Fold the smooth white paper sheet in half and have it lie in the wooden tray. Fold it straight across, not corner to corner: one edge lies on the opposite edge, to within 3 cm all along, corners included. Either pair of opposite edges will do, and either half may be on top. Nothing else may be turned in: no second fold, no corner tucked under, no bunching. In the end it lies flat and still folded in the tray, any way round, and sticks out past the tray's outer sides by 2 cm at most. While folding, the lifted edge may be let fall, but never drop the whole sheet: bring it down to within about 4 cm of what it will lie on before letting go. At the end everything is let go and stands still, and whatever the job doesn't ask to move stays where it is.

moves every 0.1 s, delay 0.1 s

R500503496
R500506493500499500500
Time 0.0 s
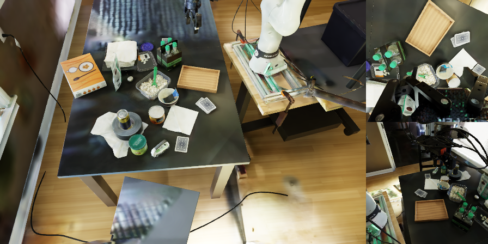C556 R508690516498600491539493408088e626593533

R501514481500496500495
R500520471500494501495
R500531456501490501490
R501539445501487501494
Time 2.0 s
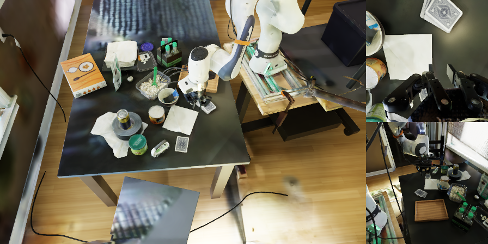C556 R516749439502600500594498467034e579605498

R491499494500497502500
R492498496500497502500
R493498497
R494499497
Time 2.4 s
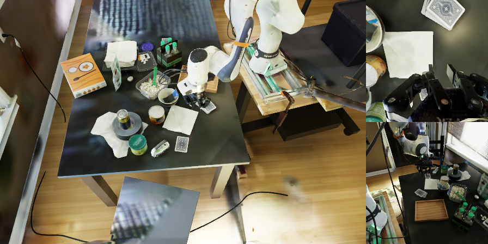C556 R515749438501600500595499468034e578606497

R495499497
R496500498
R497501499
hold
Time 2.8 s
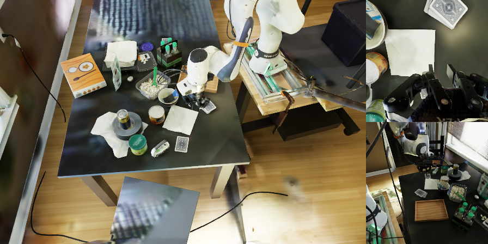C556 R513749437500600500595500469034e578606497

hold
hold
hold
hold
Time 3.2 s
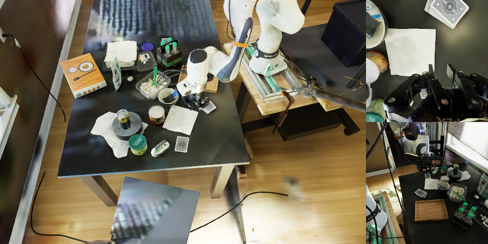C556 R513749437500600500595500470034e578607497

hold
R500503501
R500507500
R500517500
R500527499
R499541499
R498552498
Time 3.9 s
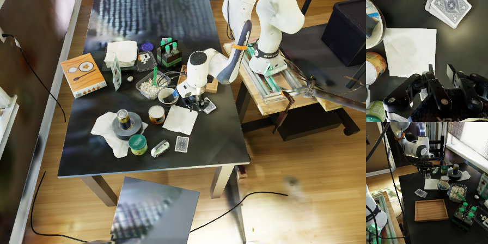C556 R513755437500600500595500470034e575610494

R498556497
R497556496
R497547495
R497538495
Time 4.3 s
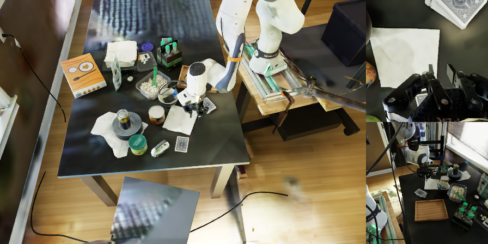C556 R513769438500600500596500471034e569616490

R497526495
R497518496
R498511497
R498508498
